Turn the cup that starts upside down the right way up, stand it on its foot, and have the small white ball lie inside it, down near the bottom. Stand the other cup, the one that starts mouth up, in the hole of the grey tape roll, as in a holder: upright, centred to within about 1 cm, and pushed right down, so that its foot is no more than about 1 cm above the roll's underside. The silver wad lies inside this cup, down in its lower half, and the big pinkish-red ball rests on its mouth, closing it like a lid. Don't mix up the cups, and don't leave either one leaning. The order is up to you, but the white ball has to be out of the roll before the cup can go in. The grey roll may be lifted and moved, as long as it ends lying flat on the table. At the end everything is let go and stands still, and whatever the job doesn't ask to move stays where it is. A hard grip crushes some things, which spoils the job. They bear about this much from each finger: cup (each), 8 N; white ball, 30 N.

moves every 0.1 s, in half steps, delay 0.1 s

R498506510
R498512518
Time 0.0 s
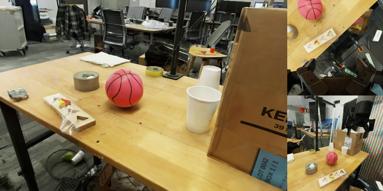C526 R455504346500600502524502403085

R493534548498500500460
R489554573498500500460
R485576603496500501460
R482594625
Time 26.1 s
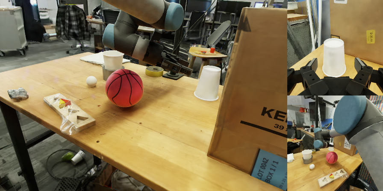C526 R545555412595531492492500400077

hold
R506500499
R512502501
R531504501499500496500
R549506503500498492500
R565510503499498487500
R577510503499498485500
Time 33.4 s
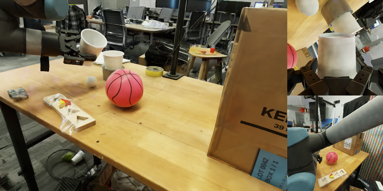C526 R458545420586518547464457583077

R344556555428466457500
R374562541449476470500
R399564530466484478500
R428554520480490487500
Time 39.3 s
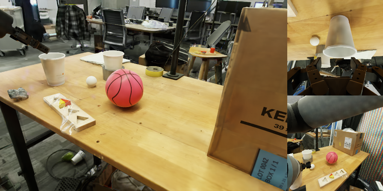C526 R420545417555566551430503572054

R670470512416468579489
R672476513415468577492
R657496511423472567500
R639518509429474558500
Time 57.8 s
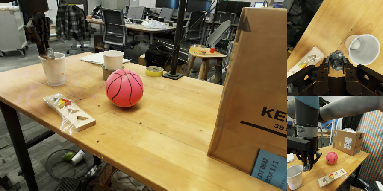C526 R426543404503600509501491600023

R597474578528638511490
R597474580528638511490
R597478580528630513490
R597480580528622513490
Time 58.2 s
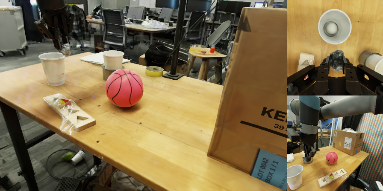C526 R437541413508598517555482582023

R601486580527612514490
R606490584527606514490
R611496589526600514490
R614498592526594514490
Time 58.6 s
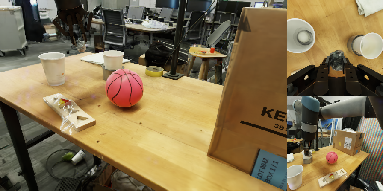C526 R448539423512597523587479544023

R613500589526588514490
R609502587524582514490
R601502578522574513490
R593502570520566513490
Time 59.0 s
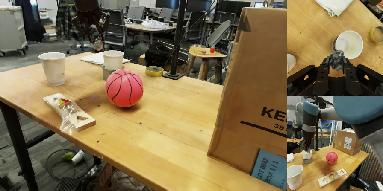C526 R461540434516595528598481507023

R573502556516552510490
R558500542513540507490
R537498527509526506490
R523498516505516503490
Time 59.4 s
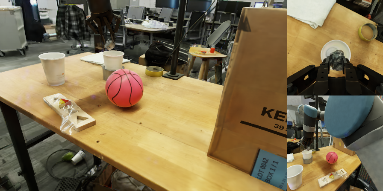C526 R471540441519593531598486483023

R515498507502508502490
R508498502
R506496501
R504496499
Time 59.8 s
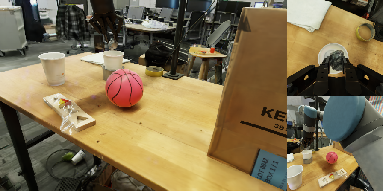C526 R472540443519593531597488478023

R504496499
hold
hold
hold
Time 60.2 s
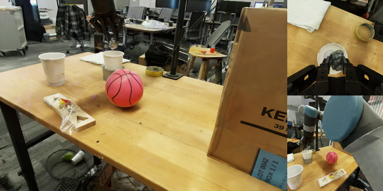C526 R473540443519593531597488478023

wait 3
R499506504
R499510506
R500526510
R501538515
R501554515
R501564515
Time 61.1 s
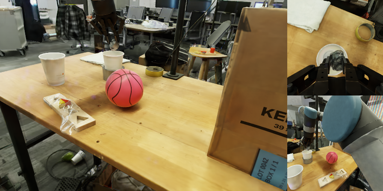C526 R473542444519593531597488478023

R500568510
R499570506
R497564503
R496558501
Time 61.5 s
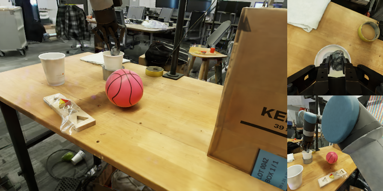C526 R474549445519593531597488478023

R496544501
R496532501
R496518501
R496510501
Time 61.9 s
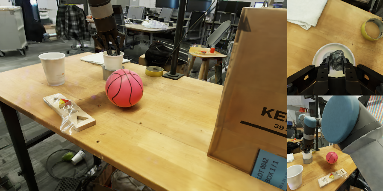C526 R474555445519593531597488478023

R496506501
R498504502
R498502502
hold
R498500500500500500514
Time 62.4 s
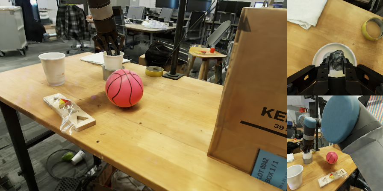C526 R474556445519593531597488478023

R498500500500500500510
R500500500500500500510
R500500500500500500510
R500498500500500500510
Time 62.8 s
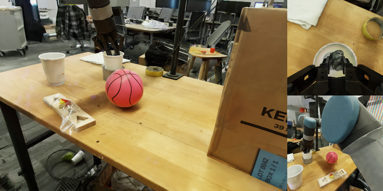C526 R473556445519593531597488478029

hold
hold
hold
hold
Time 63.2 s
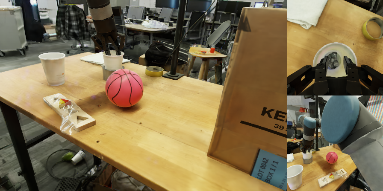C526 R473556445519593531597488478033

R500490500
R500482500
R500462498502502498500
R500446498
R501428480507514497540
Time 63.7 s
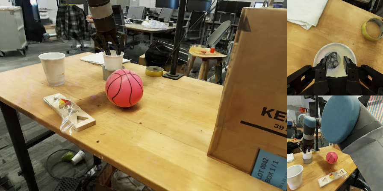C526 R473554445519593531597488478033

R500414463511524496540
R498418430521548490540
R496426399527566488540
R497448378535584481540
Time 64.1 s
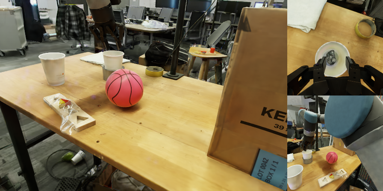C526 R473546441524592532594487468049

R496464364540594478529
R496484357543604473515
R496496355544610469512
R496506355545614463507
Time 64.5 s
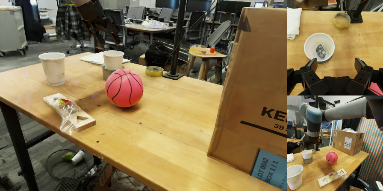C526 R473541426544584532574487434081

R494512355544614459500
R494522357540606458500
R493530359534596459500
R493548369526576467500
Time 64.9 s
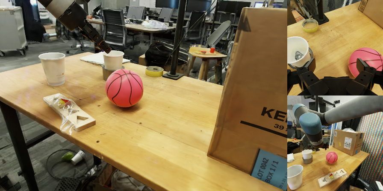C526 R473543409569570519533492406085

R493562377520556474500
R497580395512536482500
R501594408509520490500
R510602430503512495500
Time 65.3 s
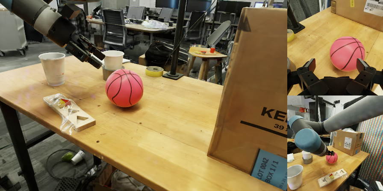C526 R472550395580560505507499400085

R518604447503506497500
R522594466
R525586479
R523568489
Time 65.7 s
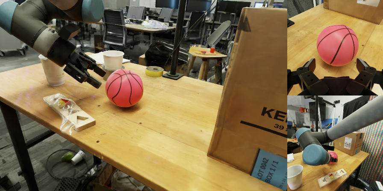C526 R474562388581559503503500400085

R520554492
R513536495
R509524496
R505514497
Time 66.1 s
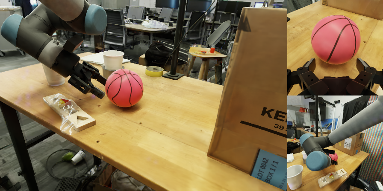C526 R476568387581558503503501400085

R503508497
R503506497
R501506496
R500504498
hold
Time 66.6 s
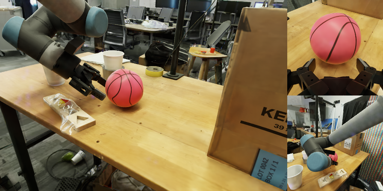C526 R477570387581558503503500400085

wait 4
R504500501
R506500499
R514500501
R522500501
R534500502
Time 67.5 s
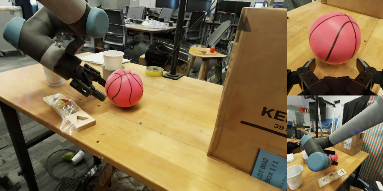C526 R477570387581559503503500400085

R545500502
R556500498
R567500495501500496500
R575502486
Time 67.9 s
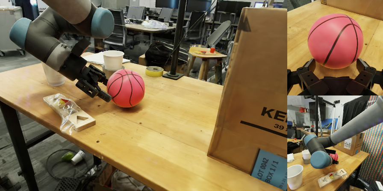C526 R482571386581559502503500400085

R583504480500500492500
R590504473500500490500
R595504468500500490500
R598506467500500490500
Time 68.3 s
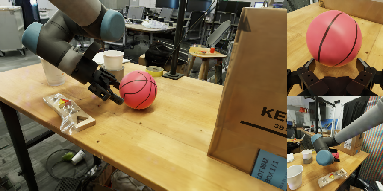C526 R491572384582557502503499400085

R600506465503500488500
R600506467503500488500
R599506469503500488500
R599506469501500488500
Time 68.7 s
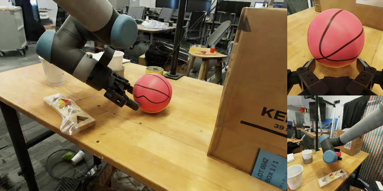C526 R503573380585553503503500400085

R601508470501500488500
R599508469500500490500
R597510471500502490500
R591510471500502492500
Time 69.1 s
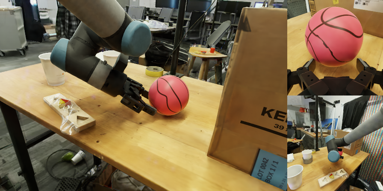C526 R515574377587549503503500400085

R586510473500502492500
R575508476499500494500
R568504481
R555502486
